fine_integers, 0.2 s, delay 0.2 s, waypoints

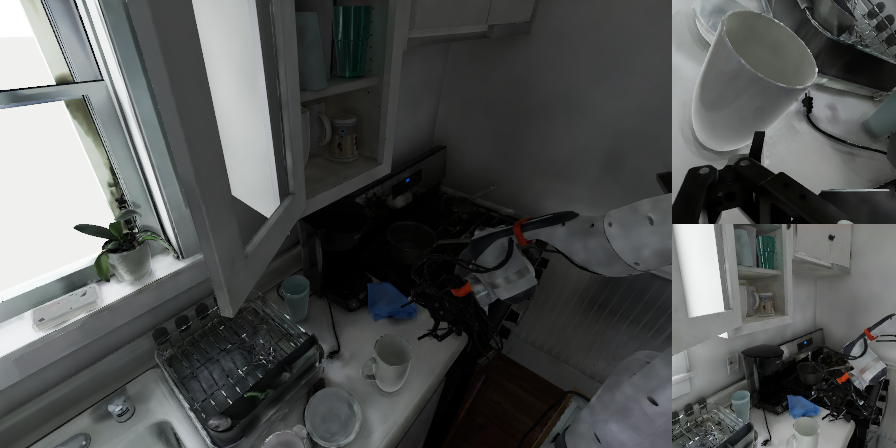R 432 122 150, 36 84 -42, 85 -11 51, 87. Camera 100 621 855, 66 -50 -56, -60 -80 0
43182,12178,14966,-15308,-18673,-14882,8701

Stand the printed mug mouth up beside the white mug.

45264,10106,24942,-14288,-23177,-16263,8755
